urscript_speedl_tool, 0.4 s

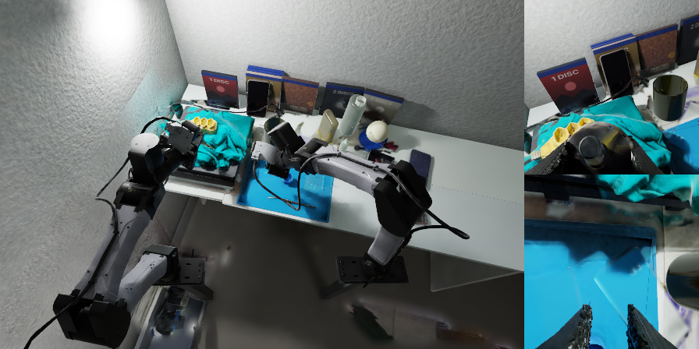R 26 835 484, -39 84 38, 25 -30 92, 25. L -178 656 470, 43 28 86, 84 22 -50, 31. Camera 946, 0 88 47, 100 0 0

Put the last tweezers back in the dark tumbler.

speedl(in_tool([-0.024, -0.088, 0.011, 0.33, -0.48, -0.05]), a=5) # right
rq_move(187) # right
speedl(in_tool([0.000, 0.000, 0.000, 0.00, 0.00, 0.00]), a=5) # left
rq_move(179) # left
